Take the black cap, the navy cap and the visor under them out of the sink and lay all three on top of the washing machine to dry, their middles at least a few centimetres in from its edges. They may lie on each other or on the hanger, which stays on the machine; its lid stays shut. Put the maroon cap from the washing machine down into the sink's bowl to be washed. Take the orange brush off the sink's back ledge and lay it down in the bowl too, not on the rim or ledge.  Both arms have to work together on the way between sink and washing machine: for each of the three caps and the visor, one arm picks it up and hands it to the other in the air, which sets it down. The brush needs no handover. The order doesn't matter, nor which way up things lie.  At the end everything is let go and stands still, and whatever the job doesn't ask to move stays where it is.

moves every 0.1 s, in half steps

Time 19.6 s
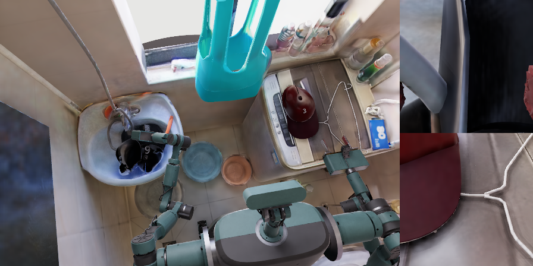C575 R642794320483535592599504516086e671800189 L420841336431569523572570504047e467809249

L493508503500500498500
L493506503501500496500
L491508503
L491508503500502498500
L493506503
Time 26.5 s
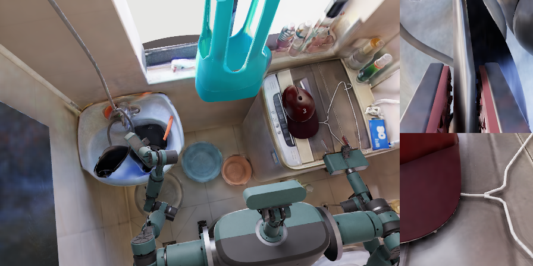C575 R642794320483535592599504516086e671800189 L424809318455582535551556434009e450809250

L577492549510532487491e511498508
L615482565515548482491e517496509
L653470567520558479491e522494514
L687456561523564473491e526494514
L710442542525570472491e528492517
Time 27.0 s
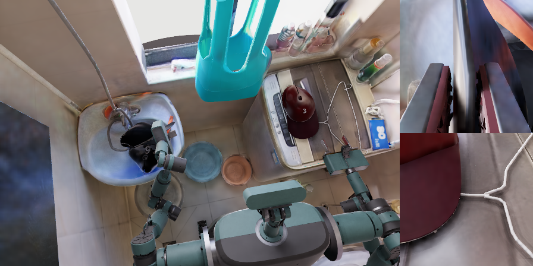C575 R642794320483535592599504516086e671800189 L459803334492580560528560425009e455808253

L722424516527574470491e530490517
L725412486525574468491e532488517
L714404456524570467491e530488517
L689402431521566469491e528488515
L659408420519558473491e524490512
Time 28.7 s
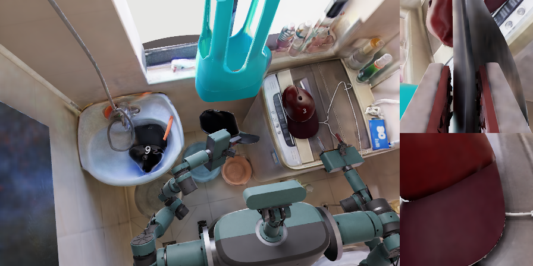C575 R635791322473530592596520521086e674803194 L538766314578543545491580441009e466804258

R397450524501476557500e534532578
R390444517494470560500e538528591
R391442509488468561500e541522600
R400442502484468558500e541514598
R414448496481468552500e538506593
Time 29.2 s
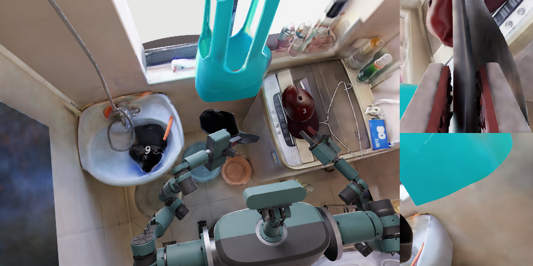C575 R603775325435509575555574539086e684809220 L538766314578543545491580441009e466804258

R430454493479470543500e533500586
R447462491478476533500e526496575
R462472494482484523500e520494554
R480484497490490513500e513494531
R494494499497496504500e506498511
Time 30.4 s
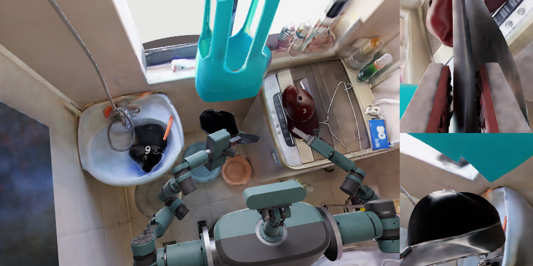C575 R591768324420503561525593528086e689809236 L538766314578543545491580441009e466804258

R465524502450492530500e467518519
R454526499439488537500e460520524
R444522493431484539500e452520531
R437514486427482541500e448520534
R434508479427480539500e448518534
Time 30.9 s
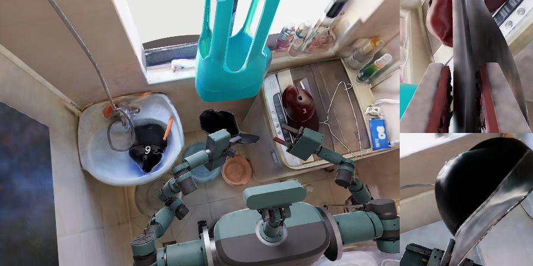C575 R576775322410507544488591461086e677814244 L538766314578543545491580441009e466804258

R435500473430478533500e448514532
R442492470436478530500e452510531
R452488472448480524500e460508524
R463488478461484516500e469504519
R478490486478490511500e482502511
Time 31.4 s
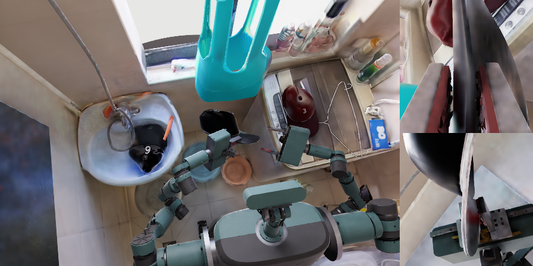C575 R563773315403503525482557420086e666816250 L538766314578543545491580441009e466804258

R493496495493496503500e495500503
hold
hold
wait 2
R470502509e472504508
R414502520e425506526
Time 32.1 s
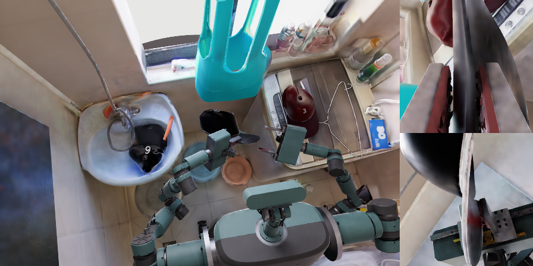C575 R557773316403504524482555419086e662817252 L538766314578543545491580441009e466804258

R402498517e418502529
R451496504e459500514
R492498501
hold
hold
hold
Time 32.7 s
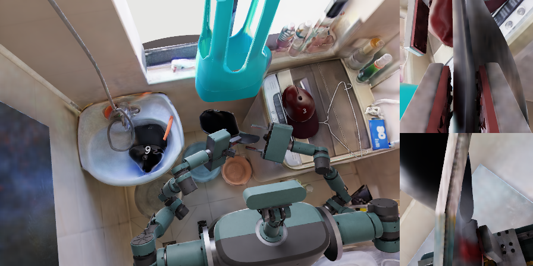C575 R547773317403504523483555418086e653817256 L538766314578543545491580441009e466804258

R500498500500500500460
R500500500500500500460
R500500500500500500460
R500500500500500500460
R500500500500500500460
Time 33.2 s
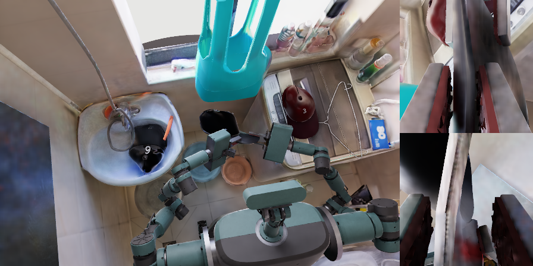C575 R547773317403504523483555418015e653817256 L538766314578543545491580441009e466804258

R500500500500500500478
R500500500500500500492
R500500500500500500492
R500500500500500500492
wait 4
L500500500500500500540
L500500500500500500540
L500500500500500500534
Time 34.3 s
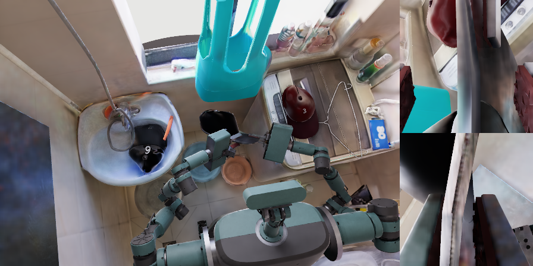C575 R547773317403504523483555418008e653817256 L538766314579542545491580441046e466804258

L500500498500500500516
hold
hold
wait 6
L472482487e486492512
L418454454e461482526
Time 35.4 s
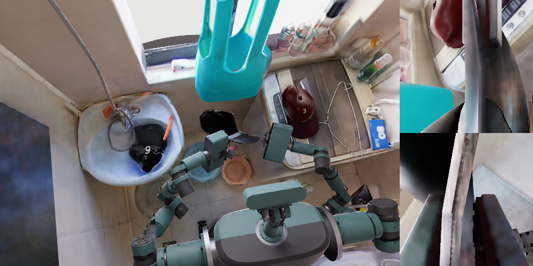C575 R547773317403504523483555418008e653817256 L536764312579542545491580441054e465803259

L409454447e457480527
L457480475e478490513
L492496497
hold
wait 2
R517500505502502500493e511500496
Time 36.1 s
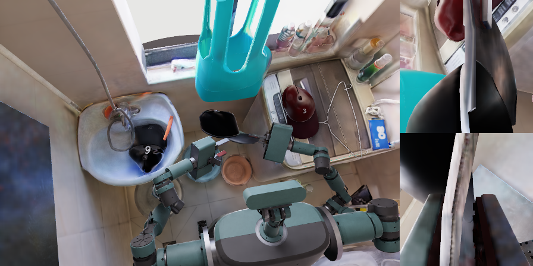C575 R547773317403504523483555418008e653817256 L524758306579541545491581442054e460800263

R570502519511508496492e541500486
R631500529520512489492e577498476
R674492524531516485493e607490467
R691478507542516478493e625478455
R683462481547512471493e625466455
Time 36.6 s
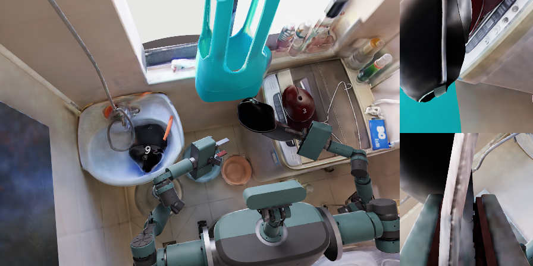C575 R589770321407508537484579441008e678814247 L525758306579541545491581442054e460800263

R661452459550508466493e617456456
R622454447548504465493e600452457
R581464450537500470493e576456468
R544478467521498481493e545472483
R516492486507500493493e515490492
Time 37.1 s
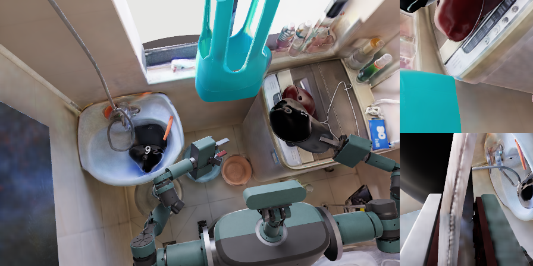C575 R613760311411517542505595471008e698804239 L525758306579541545491581442054e460800263

R504500499
hold
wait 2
R510502516502502500493e498502500
R535510560506512499492e497502504
R571520611512526498492e497502506
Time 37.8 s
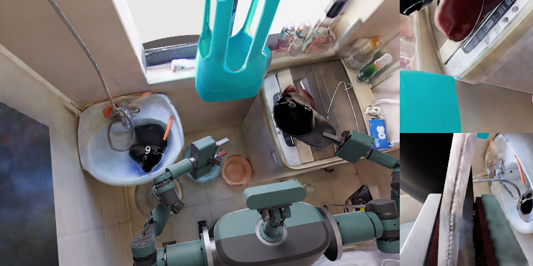C575 R619762320414516549504597475008e698804239 L525758306579541545491581442054e460800263

R606534645515534494493e495504507
R634548660516538490492e495504515
R653560654514542486493e496504514
R659570633511540484493e494504511
R647572603509534483492e494504511
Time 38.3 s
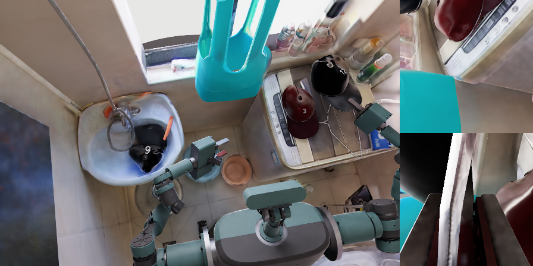C575 R657777359440517578510599486008e697805242 L525758306579541545491581442054e460800263

R616560571504526486493e495504507
R569536539501516492493e499502506
R524512514500506498493e500500502
R504502503
hold
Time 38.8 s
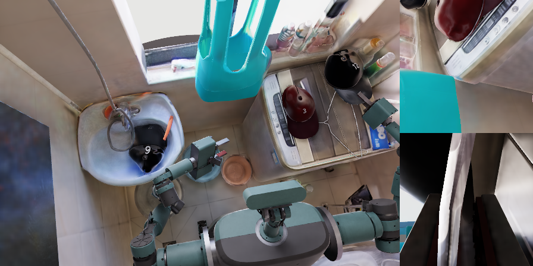C575 R670784367449519584513598486008e697806243 L525758306579541545491581442054e460800263

hold
hold
R499510504498500500493
R497520508496500497493
R497522508496500497493
R497520506496500497493
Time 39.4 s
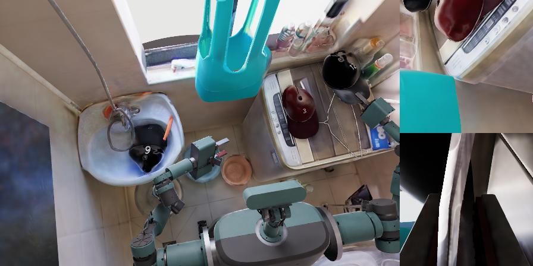C575 R669787368449521583515598485008e696806243 L525758306579541545491581442054e460800263

R497516506496500497493
R497514506
R497514504496500499493
R497514504
R497512504498500498493
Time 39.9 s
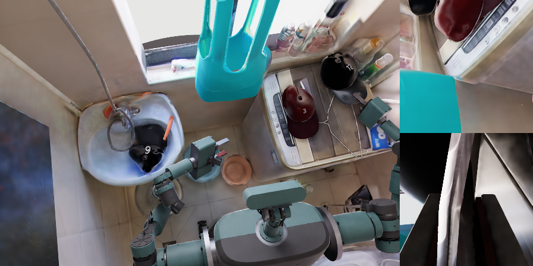C575 R669792369450524583516597482008e696806244 L525758306579541545491581442054e460800263

R497510504
R497508504498502500493
R500506502
R500506500496500497493
R500508500494500497493
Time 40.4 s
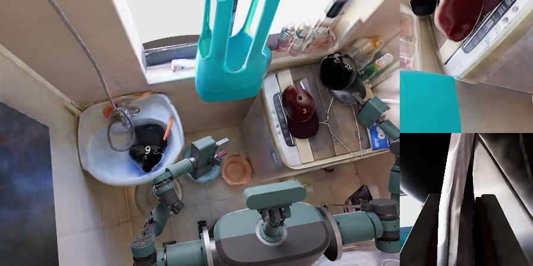C575 R668793370451526583517596480008e696806245 L525758306579541545491581442054e460800263

R500508500494500497493
R500506500494500497493
R500506500494500497493
R500508500
R500508500496500497493
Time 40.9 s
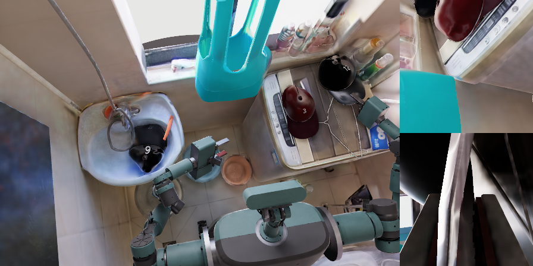C575 R669795370451530582519595476008e697805245 L525758306579541545491581442054e460800263

R498506500494500497493
R500506500494500497493
R500508500495498495493
R500510500495498495493
R500510500
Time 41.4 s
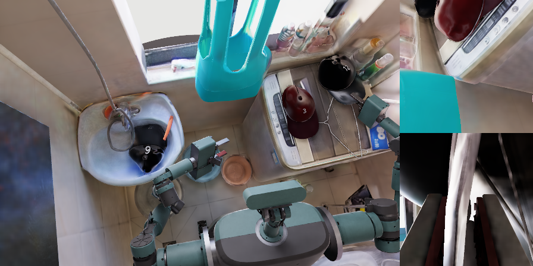C575 R669795370452535580521594472009e699803247 L525758306579541545491581442054e460800263

R500510500496500497492
R500508500
R500504500
R500504500
R500504500
R500504500
R500504500
R500504500
R500504500
R500504500
R500504498
R500504498
R498504500
R500504500
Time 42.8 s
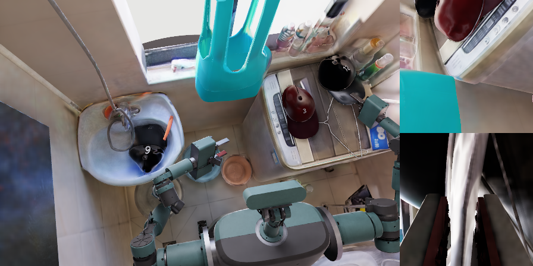C575 R669796370452536580522593471010e699803247 L525758306579541545491581442054e460800263

R500514498489500490521
R501522496480498485521
R505520493478500486510
R508516489480500487500
R511506482489500490500
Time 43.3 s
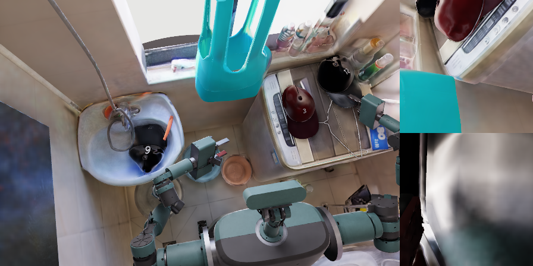C575 R670802368457555572532584456030e704798252 L525758306579541545491581442054e460800263

R514496478
R514496478
R513498480498500500500
R511498480
R511498484
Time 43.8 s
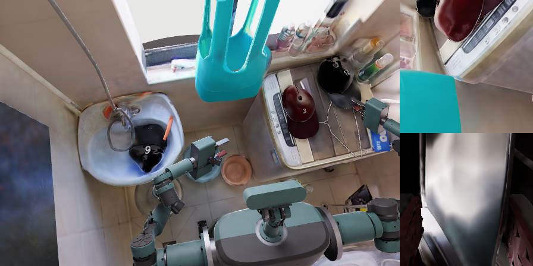C575 R672801363458556571533583455030e707796248 L525758306579541545491581442054e460800263

R508500491
R505490493498500500530
R506480489498500500530
R508476489500498498515
R508474489
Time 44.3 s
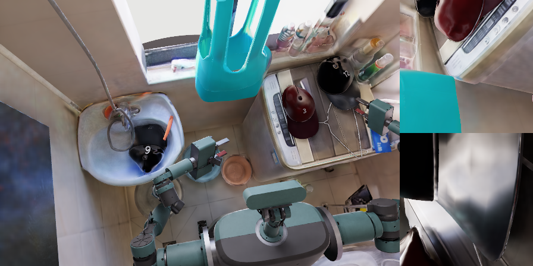C575 R675797360458557571534582454060e709794247 L525758306579541545491581442054e460800263

R506476489
R506476489
R505486495
hold
hold
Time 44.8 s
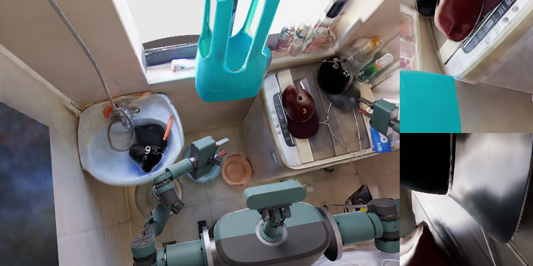C575 R676792358458557571534582455060e711792246 L525758306579541545491581442054e460800263

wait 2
L497506508496496501500e498500500
L490526527486488502500e494500501
L478550549471476503500e488498502
L463570569459464505500e483494505
L444588580452454508500e479492507
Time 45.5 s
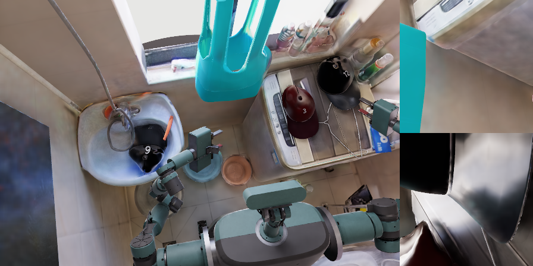C575 R676792358458557571534582455060e711792246 L518771318567556549504562422054e457800263

L425604585446444507500e474492508
L408612582442436507500e472490508
L391616574440430507500e472488510
L379614559444426507500e472488508
L371610544448424508500e470488507
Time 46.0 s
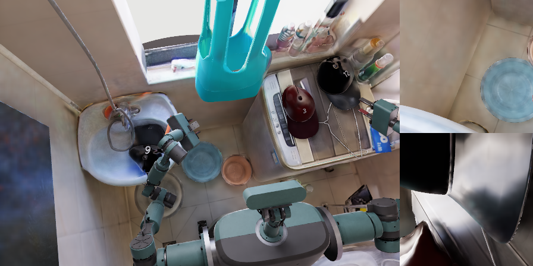C575 R676792358458557571534582455060e711792246 L490802338531586541558517420054e449797265

L372600528452426506500e473488506
L378586513458430507500e475488506
L392572501465438506500e479490505
L412556494473448506500e483492503
L435540491479462507500e488494502
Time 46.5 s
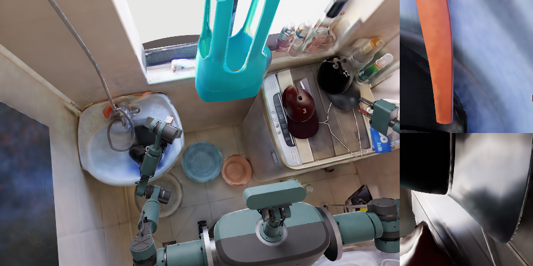C575 R676792358458557571534582455060e711792246 L463822339509597521592500461054e444795266

L462522494487478504500e491496503
L486506498498492502500e496500499
hold
hold
hold
hold
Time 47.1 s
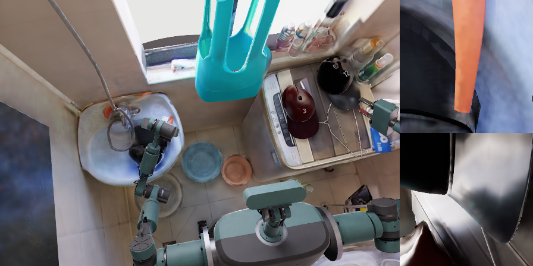C575 R676792358458557571534582455060e711792246 L458824339505598517596500471054e443794266

L500510500499502496477
L500520498497502491477
L500522498497502491491
L500520498499502494500
L498518498499502494500
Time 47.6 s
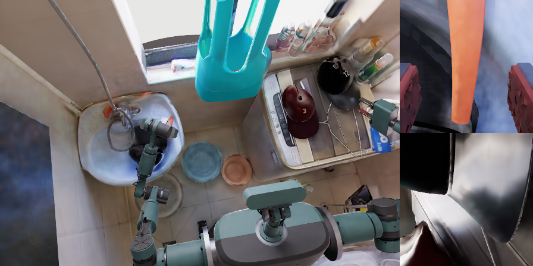C575 R676792358458557571534582455060e711792246 L458829338511598516595494469033e442796265

L498516498497502493500
L500510500
L500510500501502496500
L500512500499502496500
L498512498499500496500
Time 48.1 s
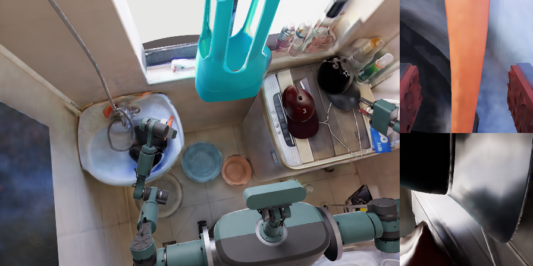C575 R676792358458557571534582455060e711792246 L458832338516598514594490468033e441797264

L500508500
L500508500498502498500
L500508500499502496500
L500508498
L500506498
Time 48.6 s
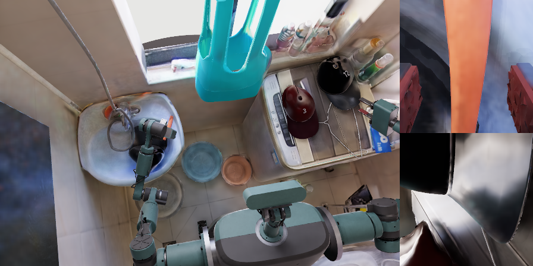C575 R676792358458557571534582455060e711792246 L458834338518597513594487467033e440797263

L500506500498500498500
L498506500
L498504500500502498500
L500504500
L500506500498500498500e508504499
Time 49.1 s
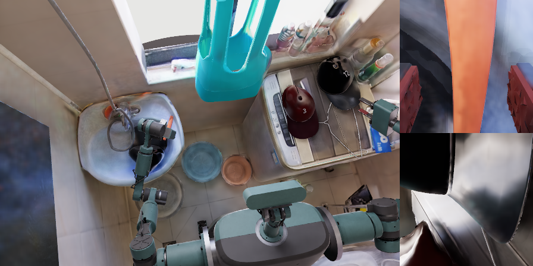C575 R676792358458557571534582455060e711792246 L457836338520597513593485466033e440797262

L500506500
L500504500500500498500
L500504500
L500506500500500498500
L500506498498502498500
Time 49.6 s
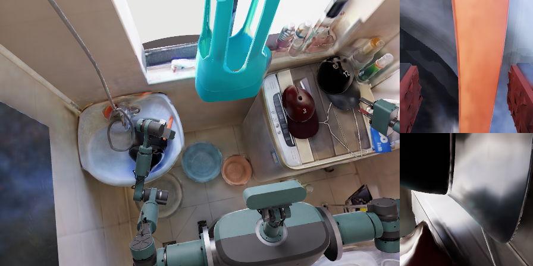C575 R676792358458557571534582455060e711792246 L457837338521597513593484466033e441798262

L500502498498502498467
L500500500500500498467
L500500502502500500482
L502500500500500500484
L500500498500500500484
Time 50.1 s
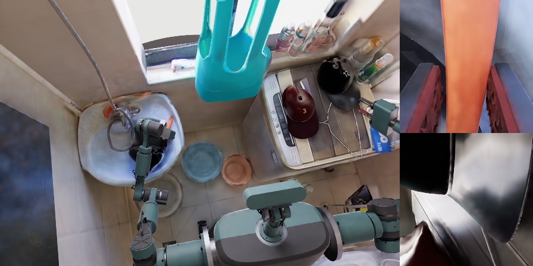C575 R676792358458557571534582455060e711792246 L457838338523597512592482466017e441798262

L500500502500500500484
hold
hold
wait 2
L497490493500498500490e500500500
L490464476496492499490e498500500
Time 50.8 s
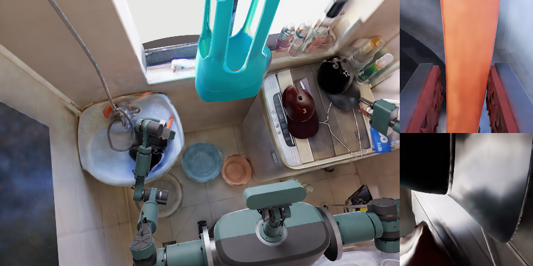C575 R676792358458557571534582455060e711792246 L457835336523597511593482467017e441798262

L479438456492488499490e495496503
L471426443490486500490e493494503
L469426438489486502490e493492505
L473440443491488503490e495494503
L481464465496492501490e496496501
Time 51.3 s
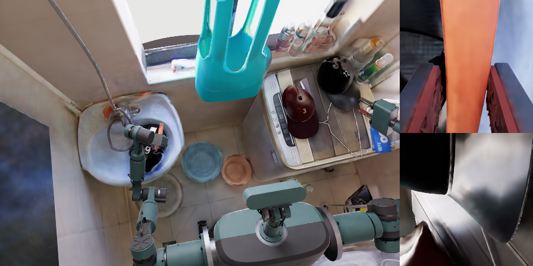C575 R676792358458557571534582455060e711792246 L450819322521598506596481481017e439797263

L492486487e498498502
L498498498
hold
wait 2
L476510496494496501490e488498498
L415538484483482503490e456496487
